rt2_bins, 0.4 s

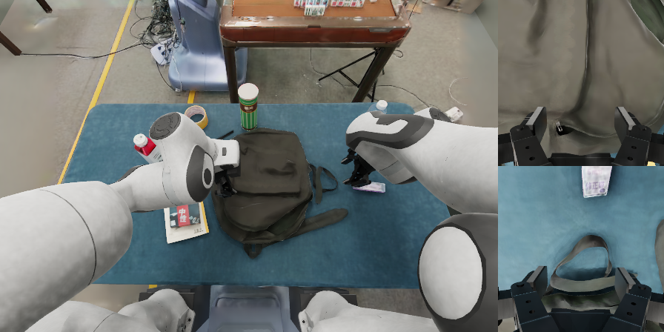R 432 -332 101, 3 27 -96, -100 5 -2, 62. L 381 44 158, 1 -30 -95, -100 -3 0, 62. Camera 130 -28 851, 40 3 -92, 1 -100 -2

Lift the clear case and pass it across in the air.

0 120 82 121 131 130 123 68 128 128 128 128 128 128 68
